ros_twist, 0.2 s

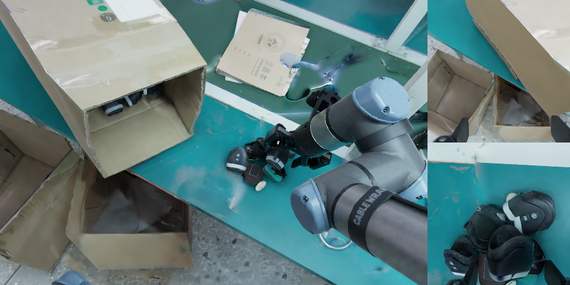R 416 -213 69, 15 30 -94, -40 -85 -34, 73. L 368 361 419, 48 2 -88, 0 -100 -2, 88. Camera 97 -16 756, 47 -5 -88, -6 -100 3

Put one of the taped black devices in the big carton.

right_twist: {linear: {x: 0.006, y: 0.008, z: -0.030}, angular: {x: -0.01, y: 0.00, z: 0.01}}
right_gripper: {position: 0.073}
left_twist: {linear: {x: 0.000, y: 0.000, z: 0.000}, angular: {x: 0.00, y: 0.00, z: 0.00}}
left_gripper: {position: 0.088}
